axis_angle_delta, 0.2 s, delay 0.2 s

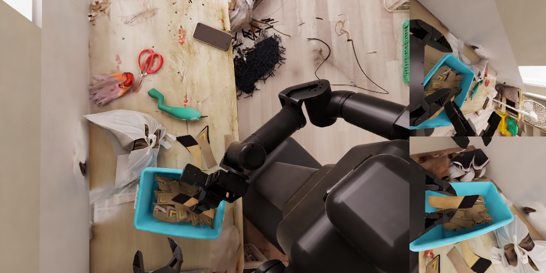R 234 281 201, 5 61 -79, 35 -75 -56, 37. L 256 440 293, 74 -30 -59, -38 -93 0, 94. Camera 338 124 1190, 3 -3 -100, -72 -70 0

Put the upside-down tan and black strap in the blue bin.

right position: -0.6 0.4 -3.3; rotation: 0.37 0.39 -0.84 3.6; gripper: 2.6
